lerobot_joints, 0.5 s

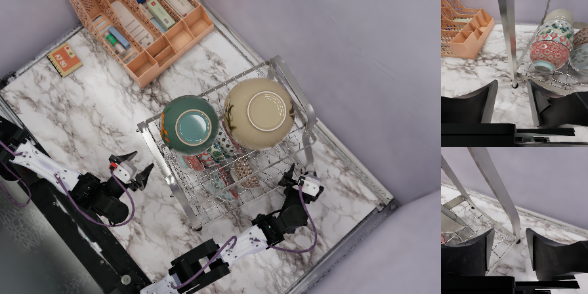R joints -13 126 82 36 -39 -5, 599 -331 147, 89 44 -12, 45 -89 -1, 60. L joints -73 104 60 -4 -82 -46, 266 3 148, 97 20 -11, 19 -98 -3, 59. Camera 222 -401 1592, 16 19 -97, 75 -66 0
{"right_j1.pos": -13.0, "right_j2.pos": 126.0, "right_j3.pos": 81.9, "right_j4.pos": 36.1, "right_j5.pos": -39.5, "right_j6.pos": -4.8, "right_grip.pos": 71, "left_j1.pos": -72.9, "left_j2.pos": 103.7, "left_j3.pos": 60.0, "left_j4.pos": -4.0, "left_j5.pos": -81.7, "left_j6.pos": -46.0, "left_grip.pos": 70}

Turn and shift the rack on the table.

{"right_j1.pos": -10.9, "right_j2.pos": 131.2, "right_j3.pos": 90.9, "right_j4.pos": 32.6, "right_j5.pos": -37.5, "right_j6.pos": -4.5, "right_grip.pos": 70, "left_j1.pos": -68.4, "left_j2.pos": 103.7, "left_j3.pos": 55.7, "left_j4.pos": 18.7, "left_j5.pos": -78.1, "left_j6.pos": -30.4, "left_grip.pos": 70}
